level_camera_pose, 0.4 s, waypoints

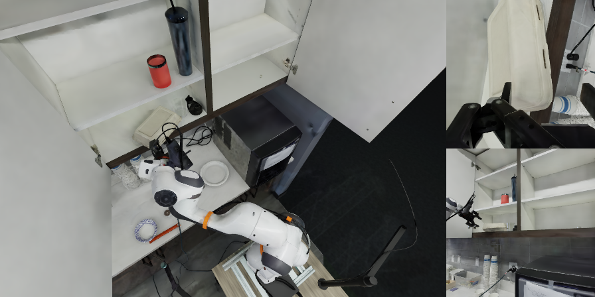R -277 794 534, -28 43 86, 41 86 -29, 76. Camera 1530, 0 83 56, 100 0 0
R431698384472543586541586471076

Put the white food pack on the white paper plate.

R425704403469540586543587475076
